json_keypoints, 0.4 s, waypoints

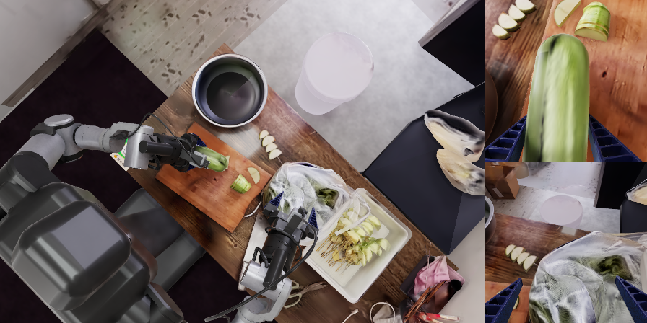R 441 -311 232, 79 23 -57, 28 -96 -1, 103. L 337 16 105, 36 -44 -82, -90 -40 -17, 64. Camera 367 -153 1325, 4 4 -100, 70 -72 0
{"right": {"points": [346.9, -338.9, 300.5, 424.0, -251.6, 232.3, 458.5, -370.1, 231.4]}, "left": {"points": [294.6, 69.0, 204.4, 299.7, -0.5, 98.1, 375.0, 33.0, 112.8]}}

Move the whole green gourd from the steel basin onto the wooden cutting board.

{"left": {"points": [258.0, 52.7, 184.5, 264.3, -14.1, 79.9, 324.9, 5.5, 91.0]}}
